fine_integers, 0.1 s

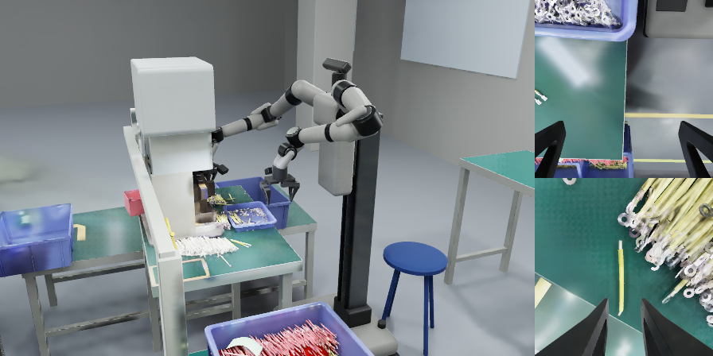R 478 -313 40, 0 -1 -100, 77 64 -1, 26. L 310 191 139, 1 1 -100, -100 -3 -1, 89. Camera 881 1718 824, -30 -89 -34, -95 32 0
47831,-31342,4044,-13278,-28465,159,2553,31028,19125,13950,-22471,21758,49,8917

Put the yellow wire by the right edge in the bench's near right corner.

47748,-31487,3681,-13319,-28474,128,2606,31028,19128,13950,-22469,21754,47,8897
